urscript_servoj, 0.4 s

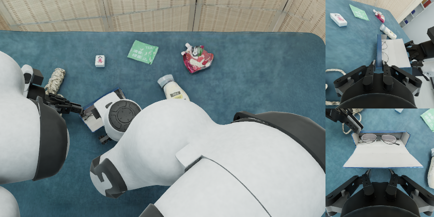R joints 37 22 -1 -140 3 182 -46, 454 70 59, 27 18 -95, 57 -82 1, 55. L joints -30 43 48 -117 -81 94 62, 534 213 75, 2 -78 -62, -67 -47 57, 19. Camera 128 -59 887, 44 -1 -90, -3 -100 0
servoj([0.6494, 0.3896, -0.0251, -2.4499, 0.0460, 3.1701, -0.8064]) # right
rq_move(90) # right
servoj([-0.5216, 0.7551, 0.8355, -2.0492, -1.4066, 1.6346, 1.0786]) # left
rq_move(197) # left

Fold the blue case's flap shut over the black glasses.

servoj([0.6199, 0.3987, -0.0029, -2.4266, 0.0446, 3.1561, -0.8330]) # right
servoj([-0.5744, 0.7047, 0.8488, -2.1188, -1.4287, 1.7305, 1.1438]) # left
rq_move(254) # left
